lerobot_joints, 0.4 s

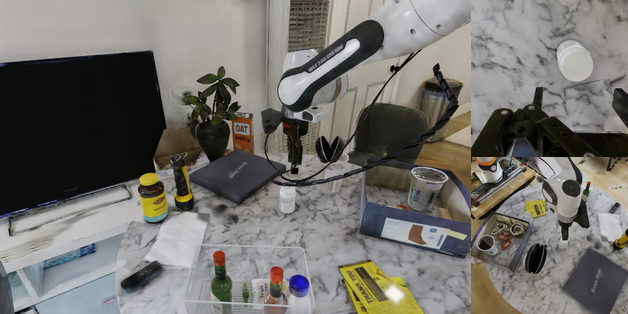R joints 7 41 -15 -87 13 128 126, 704 -56 176, -1 2 -100, 66 -75 -2, 75. Camera 280 603 606, 64 -62 -45, -71 -71 -3
{"j1.pos": 7.3, "j2.pos": 41.5, "j3.pos": -15.0, "j4.pos": -87.4, "j5.pos": 12.9, "j6.pos": 127.7, "j7.pos": 126.0, "grip.pos": 85}

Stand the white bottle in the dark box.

{"j1.pos": 7.6, "j2.pos": 46.2, "j3.pos": -15.4, "j4.pos": -83.5, "j5.pos": 13.5, "j6.pos": 128.7, "j7.pos": 129.1, "grip.pos": 84}
